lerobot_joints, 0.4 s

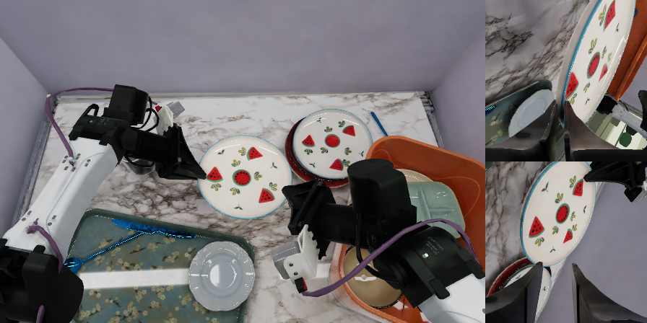R joints 22 82 71 -34 -33 -105, 353 -89 234, 33 74 -59, 46 42 78, 31. L joints -11 131 120 -57 48 -27, 451 87 152, 11 -77 -63, 5 -63 78, 7. Camera 159 -2 772, 45 -1 -89, -1 -100 0
{"right_j1.pos": 22.3, "right_j2.pos": 82.0, "right_j3.pos": 71.0, "right_j4.pos": -33.6, "right_j5.pos": -33.3, "right_j6.pos": -105.0, "right_grip.pos": 36, "left_j1.pos": -10.6, "left_j2.pos": 130.9, "left_j3.pos": 120.1, "left_j4.pos": -56.6, "left_j5.pos": 48.3, "left_j6.pos": -26.6, "left_grip.pos": 8}

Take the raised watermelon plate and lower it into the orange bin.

{"right_j1.pos": 23.0, "right_j2.pos": 81.9, "right_j3.pos": 69.3, "right_j4.pos": -33.0, "right_j5.pos": -33.1, "right_j6.pos": -103.5, "right_grip.pos": 35, "left_j1.pos": -9.6, "left_j2.pos": 128.2, "left_j3.pos": 123.2, "left_j4.pos": -58.5, "left_j5.pos": 50.0, "left_j6.pos": -26.9, "left_grip.pos": 0}
